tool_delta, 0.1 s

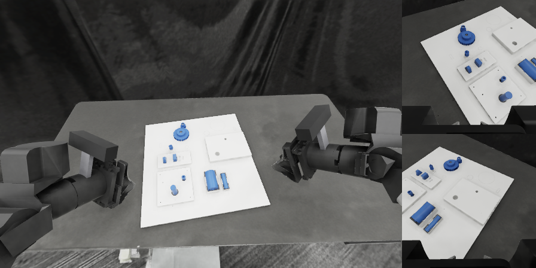R 207 418 217, -56 63 54, 71 2 71, 40. L -199 420 161, 33 68 65, 90 -3 -43, 31. Camera 544, -2 79 61, 100 2 0

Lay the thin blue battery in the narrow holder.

R500500500500500500499 L496500492495505507501
